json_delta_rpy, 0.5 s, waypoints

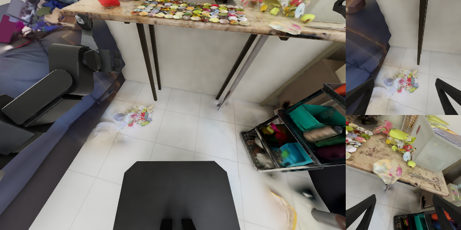R 543 -390 105, 87 -24 -44, -6 -92 38, 90. L 611 280 -84, 84 11 -53, 4 -99 -14, 99. Base. Camera 221 23 157, 51 -1 -86, -1 -100 1

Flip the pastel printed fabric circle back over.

{"right": {"position": {"x": 2.8, "y": -29.8, "z": 30.7}, "rotation": {"roll": 17.3, "pitch": 2.1, "yaw": -5.8}, "grip": 1.00}, "left": {"position": {"x": -0.1, "y": -0.1, "z": -0.3}, "rotation": {"roll": -0.1, "pitch": 0.1, "yaw": -0.1}}}
